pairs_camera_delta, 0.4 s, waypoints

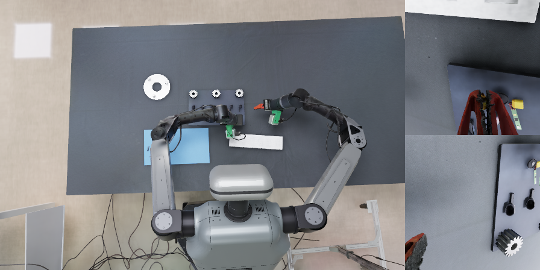R 295 -131 1420, -49 13 86, -87 -4 -49, 84. L 164 -67 1459, 36 11 93, -93 1 36, 3. Camera 1482, 0 -13 -99

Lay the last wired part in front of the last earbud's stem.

R: position x=+8 y=+1 z=-5 rotation rx=+0.0 ry=-0.1 rz=+0.2 grip=+1 | L: position x=+13 y=-5 z=+3 rotation rx=+0.6 ry=+1.5 rz=+1.3 grip=-3
